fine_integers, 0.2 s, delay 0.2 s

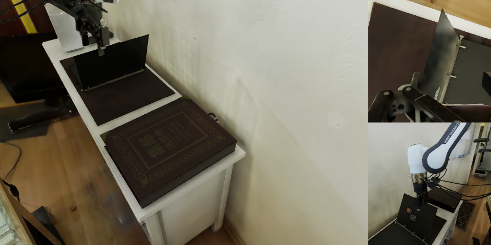R 512 192 184, -18 11 -98, -8 99 12, 84. Camera 182 -589 570, 50 52 -69, 70 -72 -3
51176,19207,18411,1312,-29601,-1735,8448

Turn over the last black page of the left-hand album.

50576,19264,19370,1242,-29544,-1745,8390
